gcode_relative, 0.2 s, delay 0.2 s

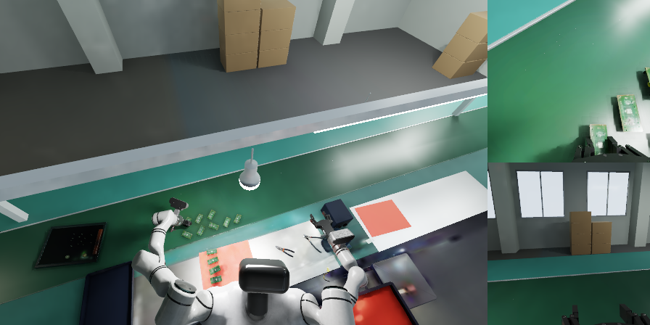R 419 -334 226, 93 24 -28, 25 -97 0, 64. L 449 371 18, 35 -13 -93, -34 -94 0, 27. Camera -78 63 1262, 62 -1 -78, 3 -100 3

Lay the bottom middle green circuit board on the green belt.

T2 G91 G1 X0.1 Y-0.2 Z0.4 A0.1 B0.0 C-0.1 S41.2
